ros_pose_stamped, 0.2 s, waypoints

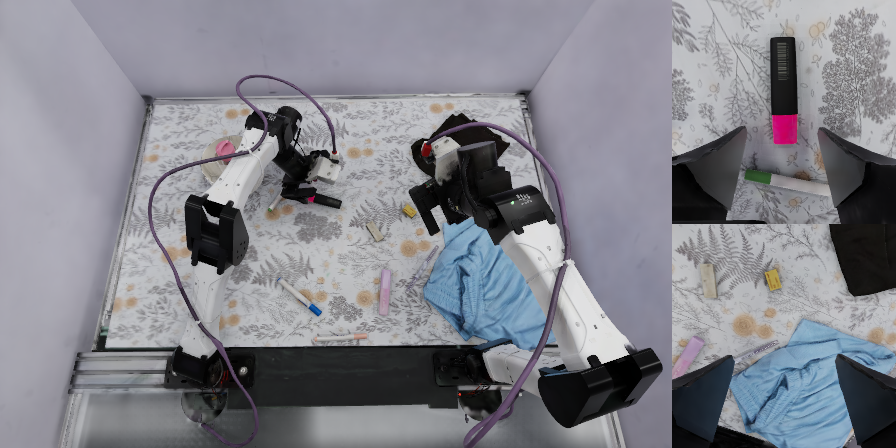R 319 -215 191, 54 18 -82, 49 -86 13, 93. L 436 77 46, -19 -55 -82, -95 31 1, 67. Camera 4 9 896, 37 0 -93, -1 -100 -1
right_pose: {position: {x: 0.3194, y: -0.2148, z: 0.1914}, orientation: {x: -0.919, y: -0.261, z: -0.296, w: 0.016}}
right_gripper: {position: 0.0930}
left_pose: {position: {x: 0.4356, y: 0.0771, z: 0.0462}, orientation: {x: 0.561, y: -0.770, z: 0.174, w: 0.249}}
left_gripper: {position: 0.0672}

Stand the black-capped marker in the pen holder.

right_pose: {position: {x: 0.3194, y: -0.2148, z: 0.1915}, orientation: {x: -0.919, y: -0.261, z: -0.296, w: 0.016}}
left_pose: {position: {x: 0.4350, y: 0.0786, z: 0.0434}, orientation: {x: 0.565, y: -0.769, z: 0.172, w: 0.245}}
left_gripper: {position: 0.0663}
